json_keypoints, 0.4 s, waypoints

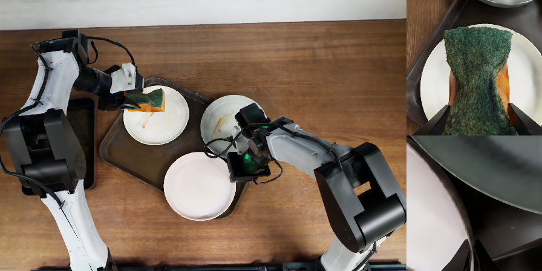R 245 -49 25, -16 36 -92, 14 -91 -38, 4. L 439 199 112, 4 -63 -77, -100 -1 -5, 44. Camera 14 15 890, 38 1 -93, -2 -100 -2
{"right": {"points": [263.8, -92.3, 135.4, 243.2, -38.3, 29.6, 246.6, -60.1, 20.4]}, "left": {"points": [433.7, 275.0, 204.9, 406.9, 199.0, 110.5, 470.5, 199.4, 113.6]}}

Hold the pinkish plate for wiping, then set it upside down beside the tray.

{"right": {"points": [263.8, -92.2, 135.4, 243.4, -39.7, 29.0, 246.3, -58.5, 21.1]}, "left": {"points": [433.5, 275.3, 193.3, 405.6, 195.5, 103.1, 465.2, 195.9, 104.0]}}
